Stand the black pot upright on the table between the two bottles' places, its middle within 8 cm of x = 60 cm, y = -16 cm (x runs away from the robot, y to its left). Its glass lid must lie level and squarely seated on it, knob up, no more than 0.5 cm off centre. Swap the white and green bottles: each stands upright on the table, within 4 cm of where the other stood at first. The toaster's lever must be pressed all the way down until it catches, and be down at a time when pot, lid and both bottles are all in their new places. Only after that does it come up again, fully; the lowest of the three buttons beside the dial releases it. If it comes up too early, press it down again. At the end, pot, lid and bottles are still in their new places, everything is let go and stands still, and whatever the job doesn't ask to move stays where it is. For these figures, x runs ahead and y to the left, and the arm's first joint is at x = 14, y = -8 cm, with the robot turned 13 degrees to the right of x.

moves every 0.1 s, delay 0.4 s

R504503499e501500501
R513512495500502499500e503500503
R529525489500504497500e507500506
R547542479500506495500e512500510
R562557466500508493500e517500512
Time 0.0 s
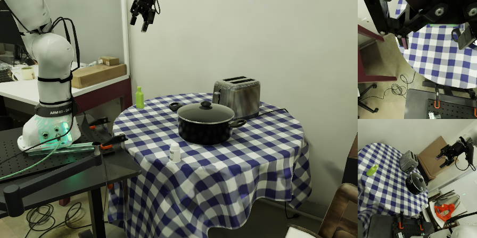C523 R457546599465594504442475577088e386471524

R571570453500508492500e523500514
R574579440499508490500e527501514
R572586428499508490500e531502512
R565589417498508489500e534504509
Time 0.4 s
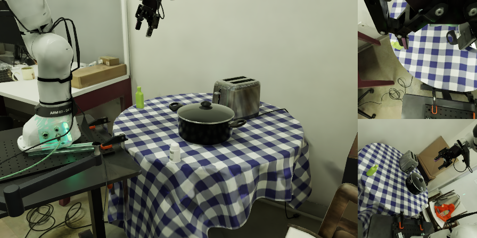C523 R462551598467594505444476579088e387471525

R556589409497507489500e536505505
R544587404496506489500e537506501
R531582403496504490500e536507497
R518576406496503490500e535508494
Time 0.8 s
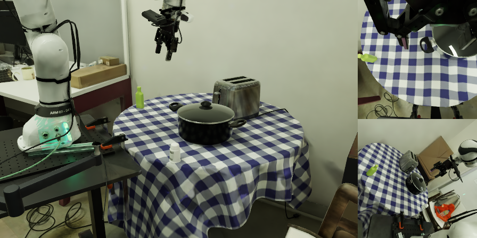C523 R486577579478597508452482586088e396471529

R507569412496502491500e532509490
R498560421496501492500e529509487
R492551432497500493500e525508485
R490541445498499493500e520507485
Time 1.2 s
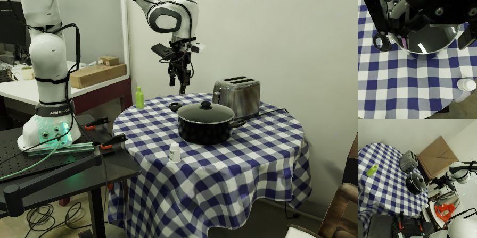C523 R499603550489599506457490590088e407473529

R491530460499499494500e515506488
R494518475499498496500e509504492
R498508488499498497500e504502495
R501502495499498498500
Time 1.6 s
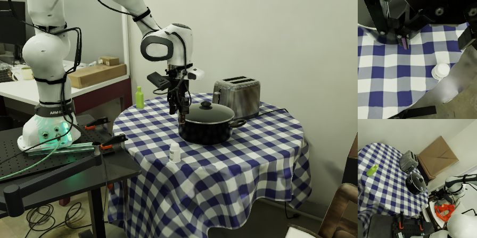C523 R499622525496600502460496592088e417475526

R502499498
R502498498
R502498497
R502498497
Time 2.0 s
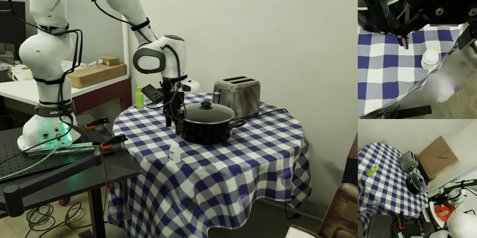C523 R496629517498600501460498592088e420477523

R501499497
R500499498
hold
hold
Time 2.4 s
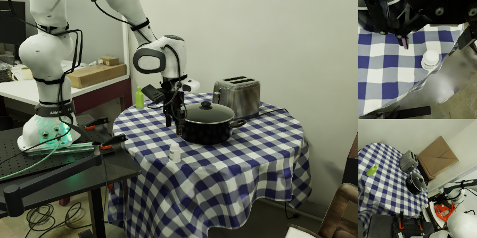C523 R496629517499600501459498591088e420477523

hold
hold
hold
hold
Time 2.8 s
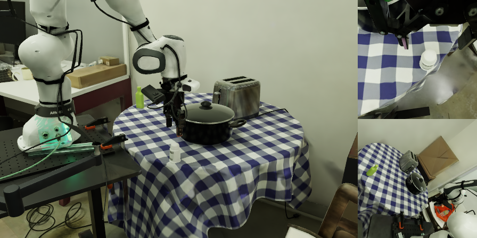C523 R497629516500600501459499591088e420477523

R500509500500500499483
R500520500500500499483
R499532500500500500485
R499542499
R501545498
R502543498
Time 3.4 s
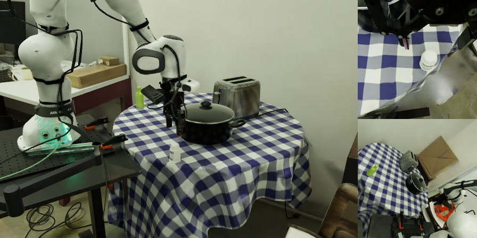C523 R497629517501600501459500591080e421477523

R505535497
R507527497
R509518496
R509512496
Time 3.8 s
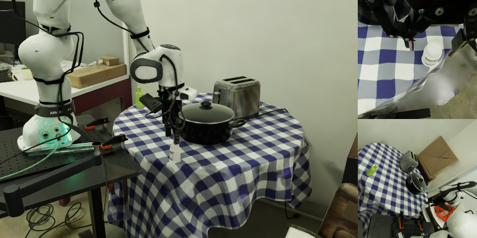C523 R495638517501600501458500591070e427481522

R509508496
R508506496
R506505496
R504505498
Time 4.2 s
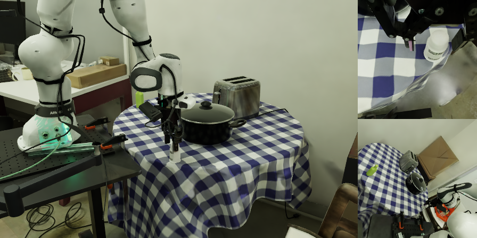C523 R494644517501600501458499591070e433484521

R501503499500500501460
R500501501500500501460
R499500501500500500460
R499498501500500500460
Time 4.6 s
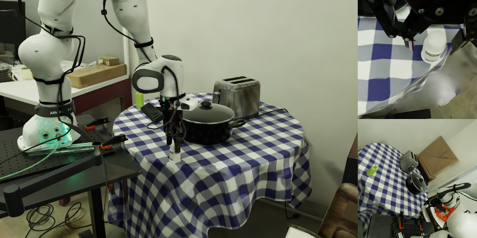C523 R496645517501600501459500591070e435485521

R498498501500500500460
R498498501500500500462
R498498501500500500463
R498498501500500500463
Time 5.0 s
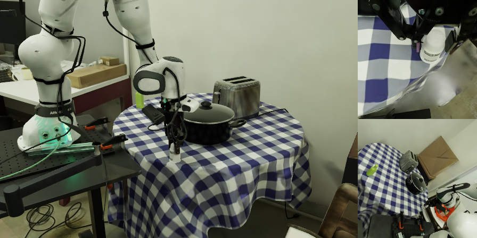C523 R497647516501600501459499591043e436486521

R498498501500500500463
R498498501
R498498501
R498498501
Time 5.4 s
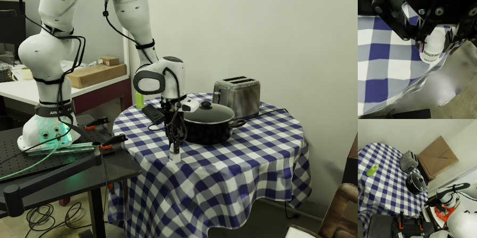C523 R497646516501600501459499591038e436486521

R498498501
R498487500
R498475499
R498462499
R497453499
R496462500
R494475500
R493488501
R494497501
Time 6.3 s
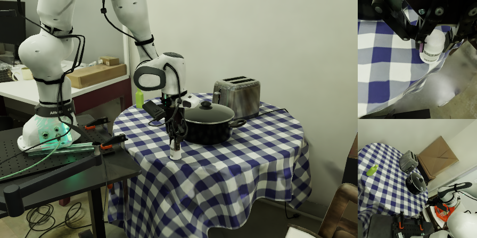C523 R498641516501600501459500591038e432484522

R495500501
R497500501
hold
hold
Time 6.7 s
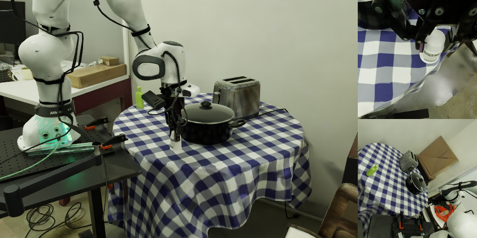C523 R497634516502600500459500591038e425479522

hold
hold
R501498499
R501499499
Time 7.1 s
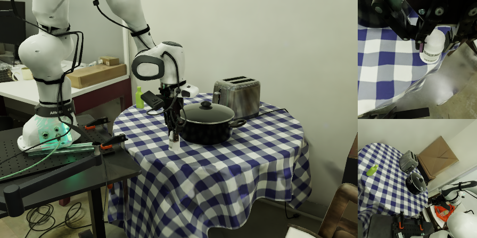C523 R496634516501600500459500591038e425479522

hold
hold
hold
hold
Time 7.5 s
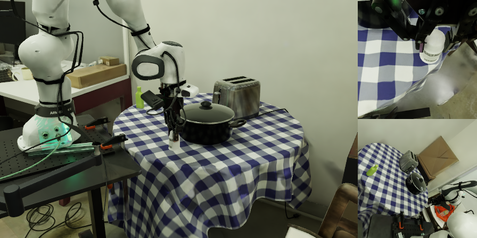C523 R496634517501600501459500591038e425479522

hold
R496500511500498500490
R492500523500496500490
R487500535500494500490
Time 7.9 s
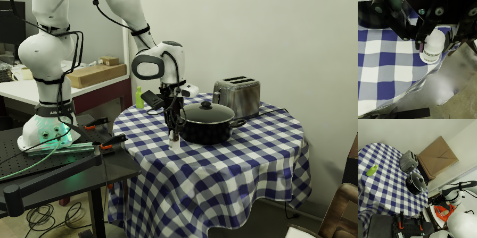C523 R496634516501600501459499591038e424479522

R484500543500494500490
R482499547500494499490
R483498547499494499490
R483498546499494498490
R484498545499494498490
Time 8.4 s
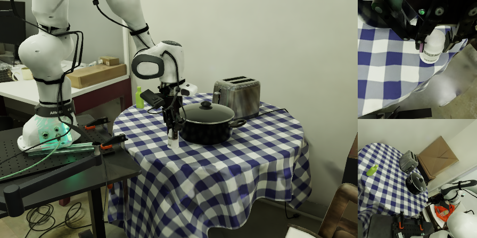C523 R495634522500600502455498589038e424479524

R484498544499494497490
R485499543499494497490
R485499544499494497490
R486499544499494497490
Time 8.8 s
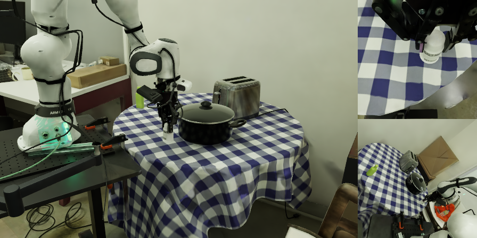C523 R489634537498600502448497585038e422478528

R486500545500494497490
R486500545500494497490
R486500545500494497490
R486500545500494496490
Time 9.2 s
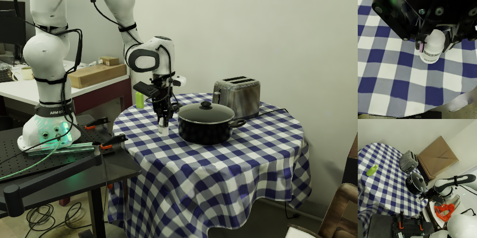C523 R485634548497600502442497582038e420477531

R486500546500494497490
R486500546500494497490
R487501547500494497490
R488501547500494497490
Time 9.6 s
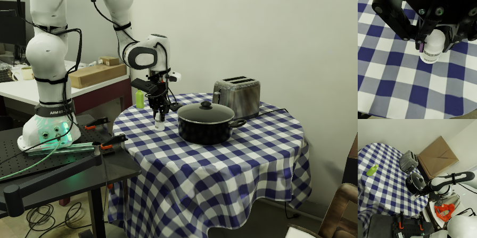C523 R480634562497600501436497577038e419477535

R489502548501494497490
R490503550501494498490
R490505550501494498490
R490508551500495499490
